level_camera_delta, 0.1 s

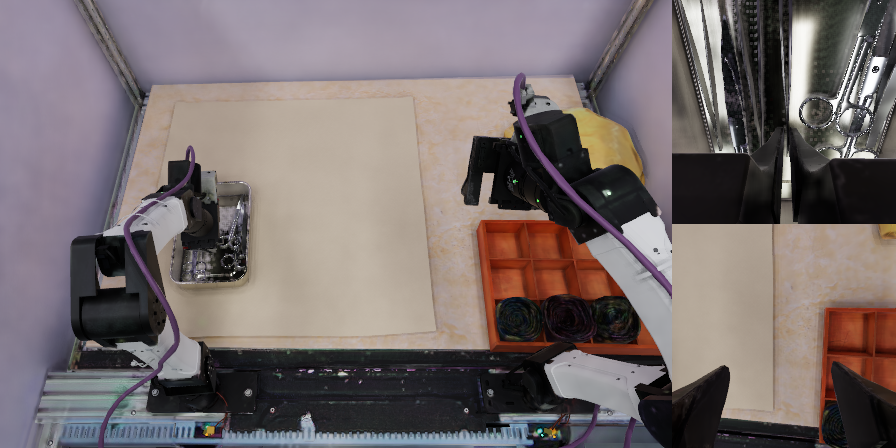R 229 676 431, -13 69 71, 99 16 3, 81. L -298 938 465, -1 94 34, 100 -1 6, 2. Camera 960, -3 88 48, 100 3 0

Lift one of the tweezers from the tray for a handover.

R485501511503500514477 L500462488512499501498
